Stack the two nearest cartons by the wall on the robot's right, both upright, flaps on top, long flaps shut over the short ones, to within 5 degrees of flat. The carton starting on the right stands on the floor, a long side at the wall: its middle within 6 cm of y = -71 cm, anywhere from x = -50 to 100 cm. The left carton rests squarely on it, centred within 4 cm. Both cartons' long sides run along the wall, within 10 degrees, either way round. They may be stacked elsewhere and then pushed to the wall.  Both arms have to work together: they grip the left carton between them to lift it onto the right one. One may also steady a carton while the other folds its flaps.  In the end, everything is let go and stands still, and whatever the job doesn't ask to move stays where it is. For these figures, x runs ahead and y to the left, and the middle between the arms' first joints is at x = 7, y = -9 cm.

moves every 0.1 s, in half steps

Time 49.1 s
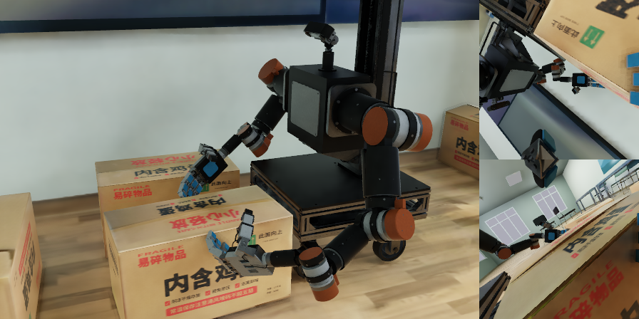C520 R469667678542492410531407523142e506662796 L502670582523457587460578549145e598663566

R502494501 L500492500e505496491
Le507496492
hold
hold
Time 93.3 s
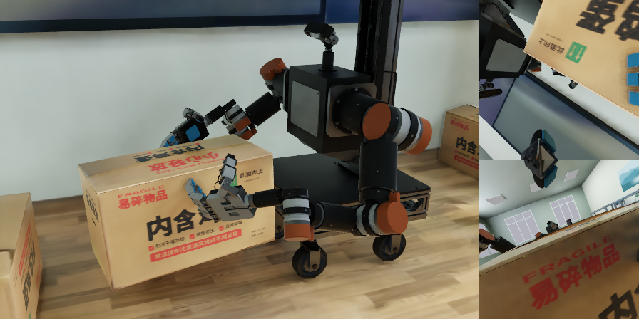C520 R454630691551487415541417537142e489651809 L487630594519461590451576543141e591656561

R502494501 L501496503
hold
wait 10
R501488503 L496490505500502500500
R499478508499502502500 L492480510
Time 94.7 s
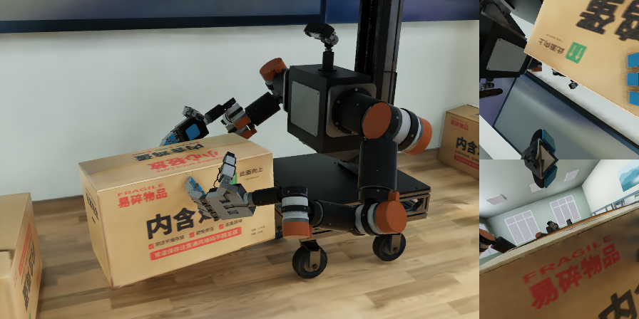C520 R454628692551488415541417537142e488650809 L486628595519461590452576543141e589655561

R500484506 L495484509
R500484506 L495484509499502502500
R497478509e506506489 L492480510
R498482506e511512487 L495486507
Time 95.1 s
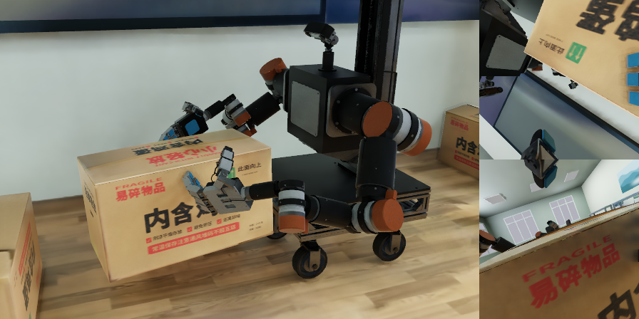C520 R453624694551488415542417537142e488650808 L485625597520461590451576543141e587654561

R500484504 L495484509
R499478508498502499500 L491478512500502500500
R500484506 L495486507
R500484506 L495486507
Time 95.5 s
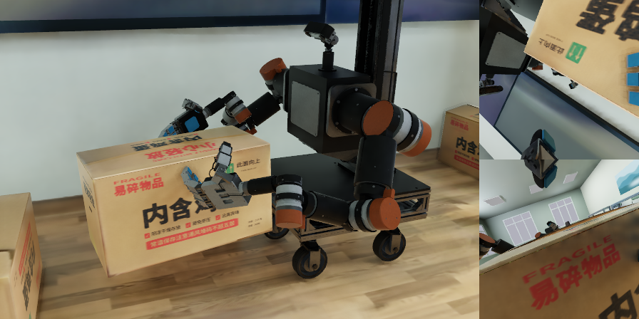C520 R452621696550487414542417537142e488650807 L483621598521461590452576544141e585652561

R498478510e506504489 L493478512500502500500
R498484506e512510485 L495484509
R500484504 L495486507
R499478508499502502500 L492480510
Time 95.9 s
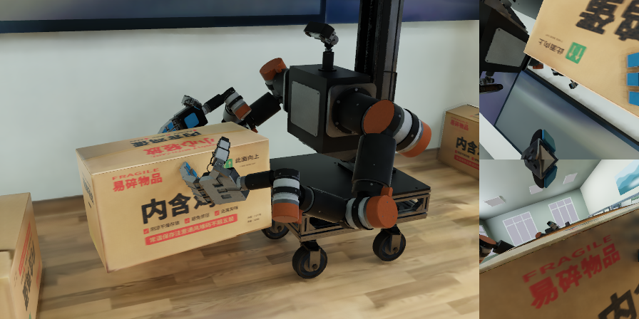C520 R452618698549487414543417536142e489650805 L482618600521461590452576544141e582650561

R497474509 L491476512499502502500
R497476509 L491476512
R498476512e507504486 L491478514
R498476512e509508480 L491478514500502500500
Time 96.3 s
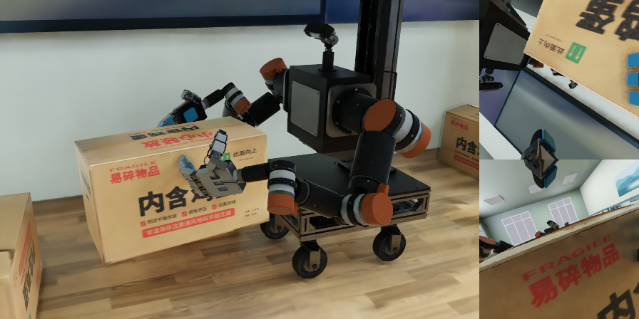C520 R451613700549488414544417536142e488649804 L480613602522462590452576544141e579647561

R497476509496502499500 L491476512499504502500
R497476509 L491476512
R498476510 L493478514
R498476512 L493480514
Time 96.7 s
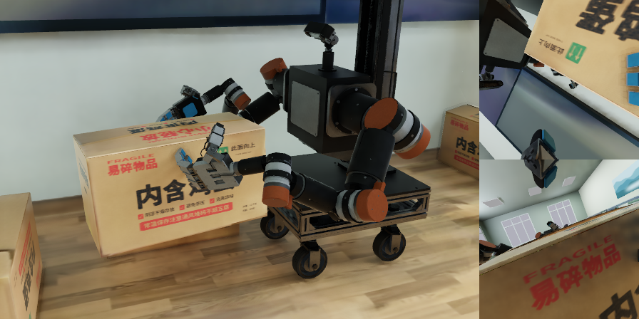C520 R449608703548487413544418536142e487648802 L478608605524462589452576545141e575644562

R496478511e504500484 L491480512
R497478509499500502500e507502481 L491478512498502499500
R497478509 L491478514
R496478511 L491478514
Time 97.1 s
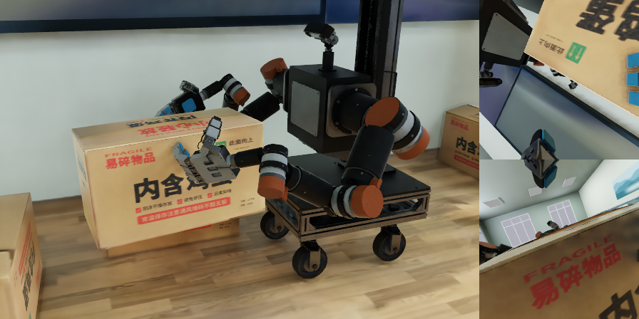C520 R448604706548487413544418536142e487647800 L476604607524463590453576544141e572641562

R496478511497502501500 L493480512499502502500
R497478509e500496487 L493480512
R497480509e499496485 L491480514
R497478509 L491480514
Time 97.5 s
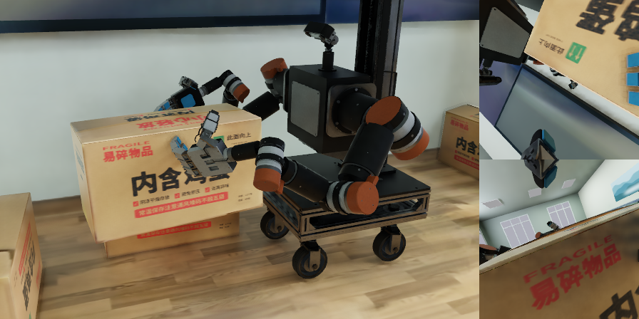C520 R447600708547487412545418536142e486646799 L474600609525463590452576545141e569638564

R496478511 L493480512
R496480511 L493480512499502502500
R496480511 L491480514
R497480509499502502500e498494489 L491480514
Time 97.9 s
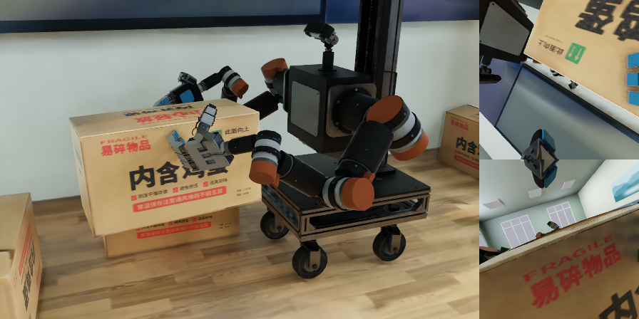C520 R446596711546487412545419536142e484643799 L472595612526464589452576545141e566635565

R497480509e499494485 L493482514
R497480509 L493482512500502500500
R496480511 L491482512
R496482511 L491482514
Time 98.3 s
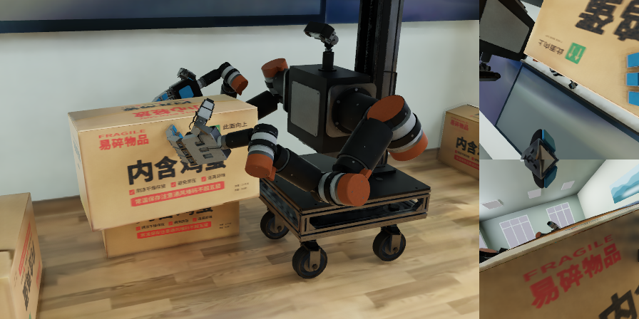C520 R444592713546487412546419536142e483641798 L470592614526463589453576545141e563632566

R496482511 L493482514499502502500
R496482511 L493482512
R497482509499500502500e499494491 L493482512
R497482509e500494489 L493484514
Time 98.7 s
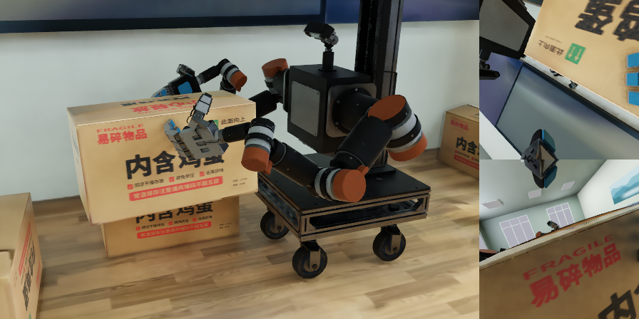C520 R443589716546487412547419536142e482639797 L468588617527464589452575545141e561629567

R498490506 L495490509
L499496504
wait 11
R502498501 L500500504
R500498504 L497500508
